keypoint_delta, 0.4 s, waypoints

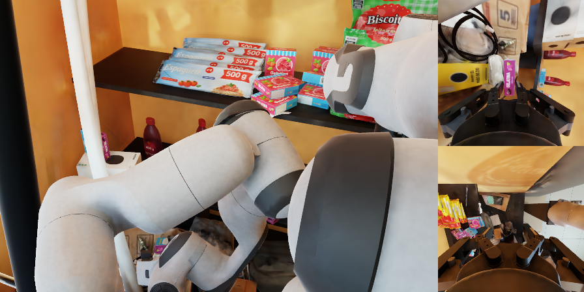R 308 493 590, 0 100 0, -35 0 -94, 85. L -133 932 846, -4 50 87, -4 -87 50, 31. Camera 1264, 0 55 84, 100 0 0

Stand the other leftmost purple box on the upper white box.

L502498502501509496498497502
